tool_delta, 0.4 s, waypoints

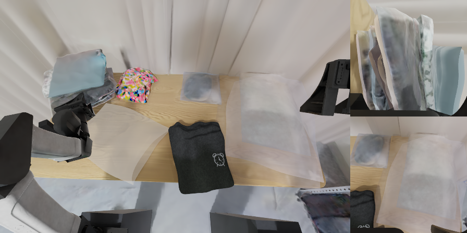R 345 268 191, 2 76 65, 100 0 -3, 73. L -385 465 388, -50 10 86, -4 -99 10, 50. Camera 571, 0 84 54, 100 0 0

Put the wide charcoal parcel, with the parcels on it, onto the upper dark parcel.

R500500500 L498495500503499499499
